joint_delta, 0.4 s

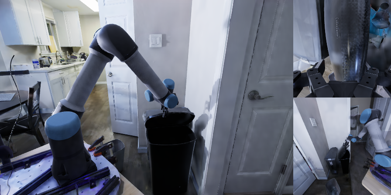R joints -199 -56 106 -151 -65 24, 673 20 800, 29 35 -89, -58 -67 -45, 66. Camera -131 -569 1262, 69 65 -33, 68 -73 -2

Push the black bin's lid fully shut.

R455519551428562462505
